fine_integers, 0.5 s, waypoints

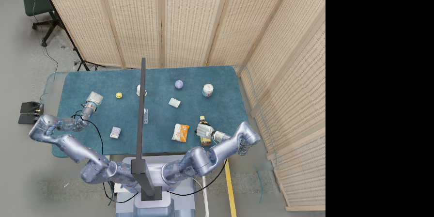R 301 -346 78, 18 -25 -95, 21 95 -21, 80, tips -39 83 125, -48 149 131, -50 72 89, -62 74 75, -78 69 66. L 445 352 187, 6 33 -94, 95 -31 -5, 79, tips -18 74 134, -8 140 154, 16 64 116, 31 67 102, 47 63 92. Camera -169 -46 1322, 46 -2 -89, -3 -100 0
30094,-34553,7805,2796,29036,-3513,8045,-3932,8323,12469,-4848,14923,13081,-4991,7152,8899,-6237,7408,7451,-7767,6864,6639,44535,35221,18658,-23405,-16847,-3590,7933,-1831,7361,13351,-760,14013,15424,1598,6377,11616,3074,6722,10170,4725,6320,9244

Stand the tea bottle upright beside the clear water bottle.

29140,-34157,8690,11588,27698,-2717,8911,-3954,8253,12517,-4842,14971,13073,-4991,7152,8899,-6237,7408,7451,-7767,6864,6639,44542,35236,18669,-23398,-16844,-3594,8582,-1827,7407,13316,-753,13975,15430,1598,6377,11616,3074,6722,10170,4724,6320,9243
